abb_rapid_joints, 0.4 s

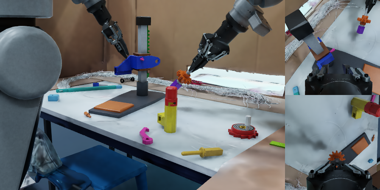R joints 33 41 -100 74 -105 15 55, 467 -189 137, -11 65 -75, -84 33 42, 9. L joints -54 -58 115 -121 -105 12 -28, 434 59 167, 42 -30 -86, -79 -59 -17, 39. Camera -270 -672 272, 71 66 -24, 68 -73 1
T_ROB_R: MoveAbsJ [33.5,40.8,-100.4,73.7,-105.3,14.9,55.3], vmax, fine, tool0;
T_ROB_R: g_MoveTo 8.5;
T_ROB_L: MoveAbsJ [-53.9,-57.6,115.2,-120.7,-105.1,11.7,-28.2], vmax, fine, tool0;
T_ROB_L: g_MoveTo 39.2;

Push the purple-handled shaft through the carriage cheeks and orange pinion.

T_ROB_R: MoveAbsJ [18.3,30.4,-94.3,90.4,-76.0,9.3,41.5], vmax, fine, tool0;
T_ROB_R: g_MoveTo 0.0;
T_ROB_L: MoveAbsJ [-50.3,-57.5,126.9,-122.0,-61.0,-0.1,-25.3], vmax, fine, tool0;
T_ROB_L: g_MoveTo 39.9;
